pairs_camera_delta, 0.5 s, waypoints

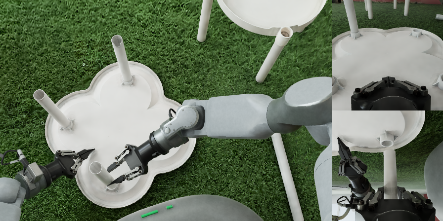R -160 189 1095, -78 57 25, 51 82 -28, 28. L -230 124 1249, 66 -35 67, 63 74 -24, 0. Camera 1248, 0 -31 -95

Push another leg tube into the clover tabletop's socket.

R: position x=-2 y=+4 z=+11 rotation rx=-0.3 ry=+0.1 rz=+0.3 grip=-28 | L: position x=+1 y=-1 z=+0 rotation rx=+0.0 ry=-0.1 rz=+0.2
